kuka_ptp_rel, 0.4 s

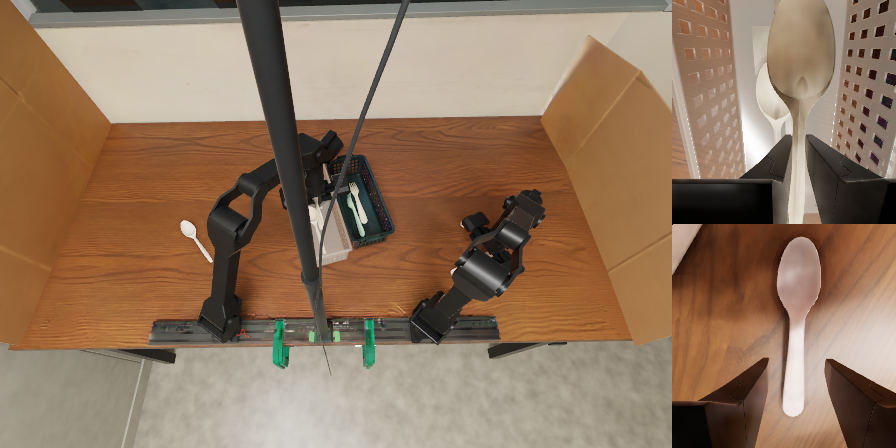R joints -43 92 56 -54 0 24, 194 -430 57, 0 -1 -100, -92 -40 0, 35. L joints -33 120 100 -69 0 -49, 340 29 90, 1 -1 -100, 27 -96 1, 7. Camera -171 -39 915, 48 1 -88, 1 -100 -1

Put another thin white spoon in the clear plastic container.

R: PTP_REL {A1 -0.02, A2 0.95, A3 -1.80, A4 2.75, A5 0.00, A6 -0.01}
R: GRIP(35.8)
L: PTP_REL {A1 -0.02, A2 0.53, A3 -1.96, A4 2.52, A5 0.00, A6 -0.02}
L: GRIP(0.0)
